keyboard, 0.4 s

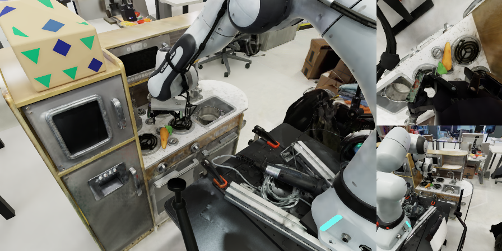R -105 652 769, -10 99 -1, -99 -10 -10, 84. Camera 798, 0 65 76, 100 0 0

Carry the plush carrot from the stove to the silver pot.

> a2 f23 s3
